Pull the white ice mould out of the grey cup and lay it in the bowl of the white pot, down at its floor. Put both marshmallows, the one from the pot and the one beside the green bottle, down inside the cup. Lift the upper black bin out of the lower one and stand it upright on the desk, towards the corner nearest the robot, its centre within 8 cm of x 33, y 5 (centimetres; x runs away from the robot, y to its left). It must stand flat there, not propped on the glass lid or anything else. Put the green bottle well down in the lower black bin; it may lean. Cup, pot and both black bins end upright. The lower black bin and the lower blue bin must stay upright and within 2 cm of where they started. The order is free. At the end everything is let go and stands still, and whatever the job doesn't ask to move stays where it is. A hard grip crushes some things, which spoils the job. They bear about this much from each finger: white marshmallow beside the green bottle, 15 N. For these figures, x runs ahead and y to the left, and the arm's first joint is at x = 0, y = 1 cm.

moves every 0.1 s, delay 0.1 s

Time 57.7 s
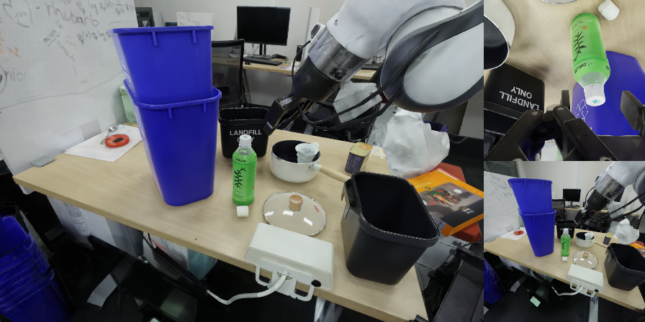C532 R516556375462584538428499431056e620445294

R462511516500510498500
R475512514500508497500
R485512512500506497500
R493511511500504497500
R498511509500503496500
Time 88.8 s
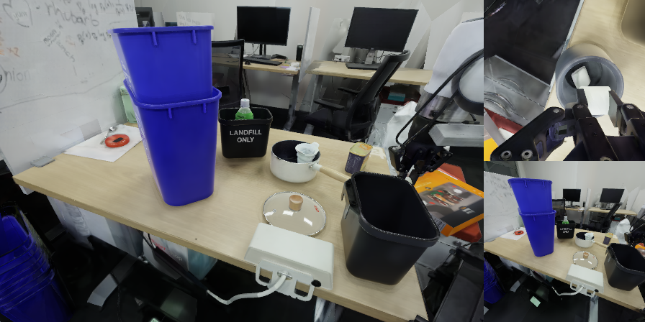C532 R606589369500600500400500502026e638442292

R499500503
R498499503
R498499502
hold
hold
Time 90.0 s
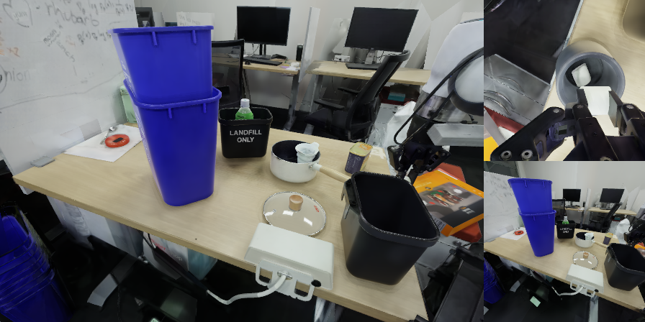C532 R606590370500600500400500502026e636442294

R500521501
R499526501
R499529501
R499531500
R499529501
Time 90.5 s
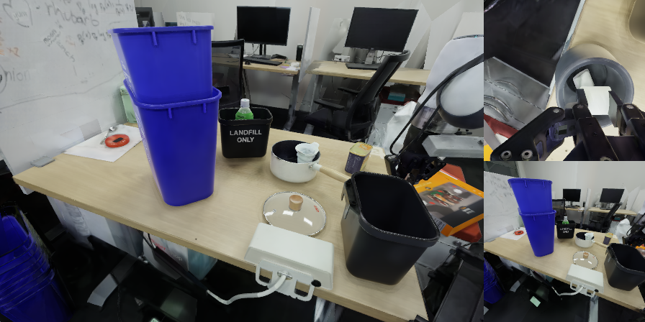C532 R606598369500600499400500502026e630444300

R499526502
R499520503
R500515504
R500509504501499500509
R501504505502500500509
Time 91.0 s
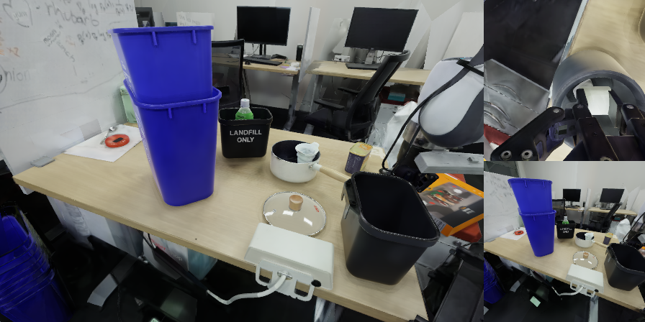C532 R606605369501600498400501502032e624447306

R501501505502500501506
R501499504
R501499503
R500499503
hold
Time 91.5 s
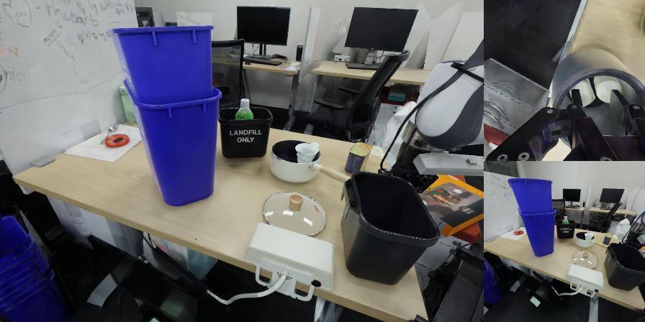C532 R606605370500600499400500502035e624447307

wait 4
R501500498
R501500498
R501500498
R501500498
hold
hold
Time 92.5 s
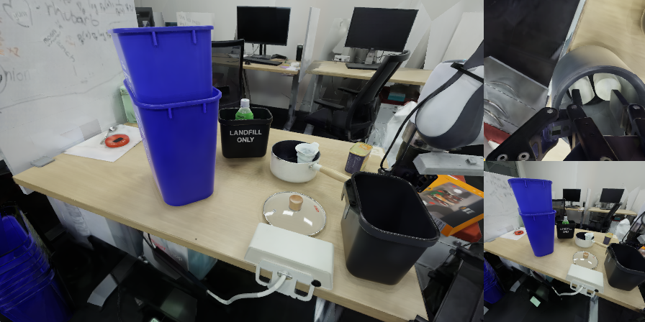C532 R606605370500600500400500502035e624447307

R500497499
R500494500
R499488499
R499483499
R499475499
R499470496
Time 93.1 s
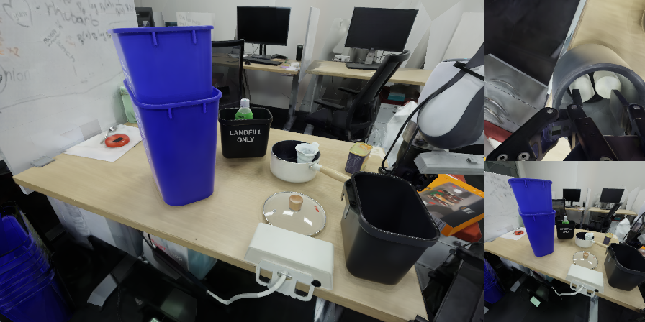C532 R606604371500600501400500500035e626446305

R498461494
R497455492
R497451491
R498450491
R499456491
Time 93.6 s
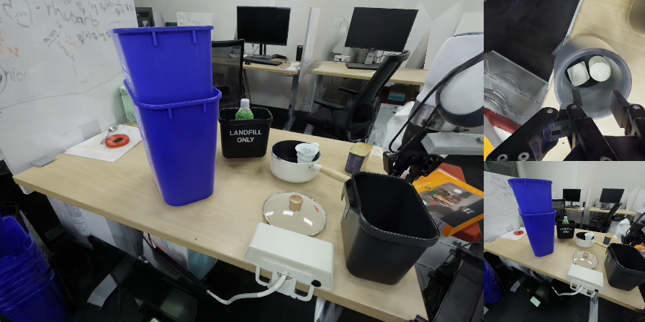C532 R605589372499600501400499500035e635443295

R501463491
R503476492
R505486493
R506493493498502498500
R507496494498502498500
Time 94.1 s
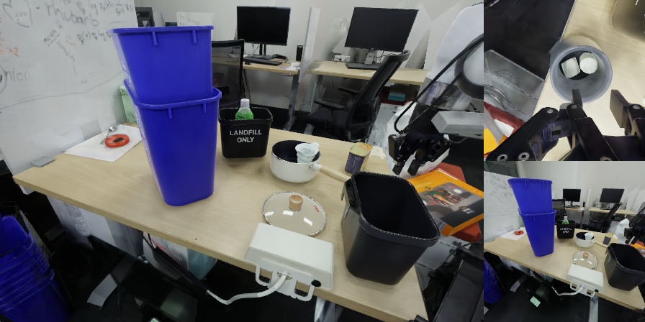C532 R604583371498600501400498500035e642441288

R506496495499502498500
R504496497
R502496497
R500497498
R499499498
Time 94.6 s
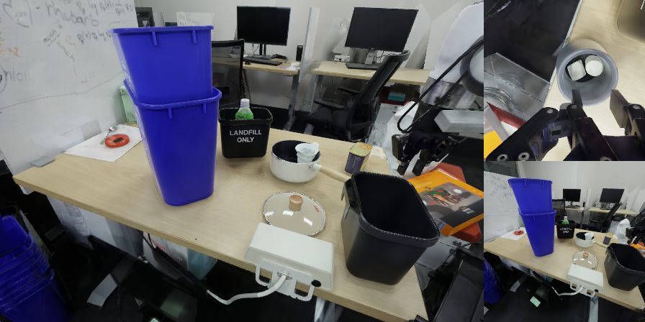C532 R606582370500600500400500502035e643441287

R498500499
R498501500
R498501500
R498501500
hold
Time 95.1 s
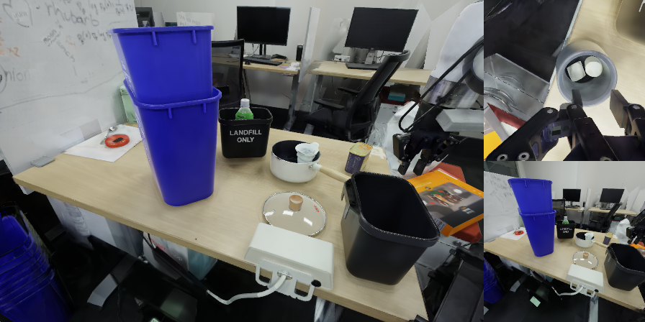C532 R605581369500600500400500502035e643441286

hold
hold
hold
hold
hold
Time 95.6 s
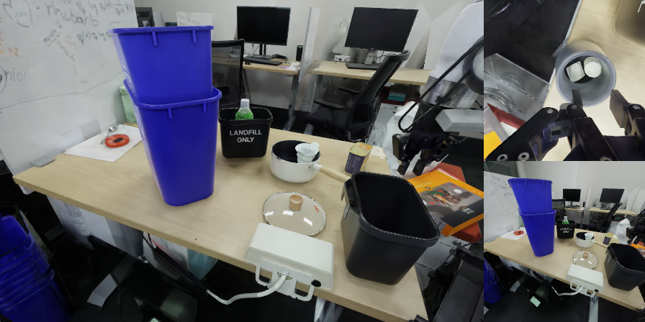C532 R605581369500600500400500502035e643441286

hold
hold
hold
hold
hold
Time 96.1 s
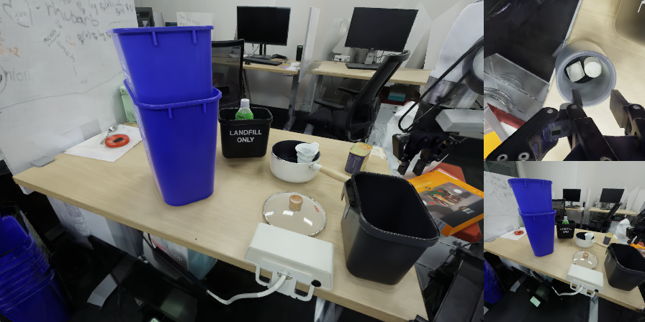C532 R605581369500600500400500502035e643441287

hold
hold
hold
hold
hold
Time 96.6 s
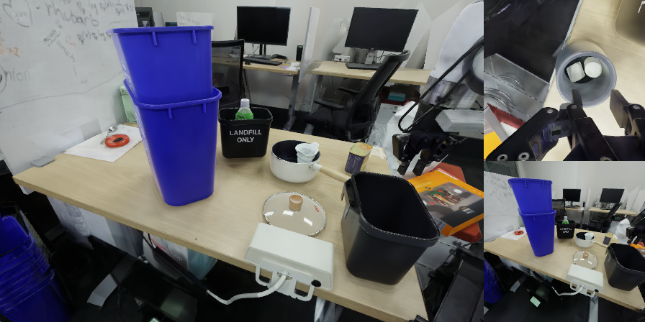C532 R605581369500600500400500502035e643441287

done
